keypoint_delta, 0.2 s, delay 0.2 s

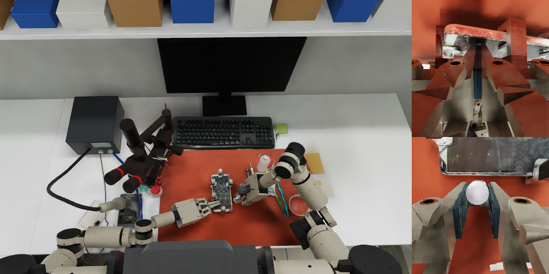R 142 1143 313, -35 94 -2, -7 0 100, 16. L 53 1156 293, 80 48 36, -41 0 91, 0. Camera 1190, 1 89 46, 100 -1 0

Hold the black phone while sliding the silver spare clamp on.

R495500501499501510500501489 L500500500500500500500500500
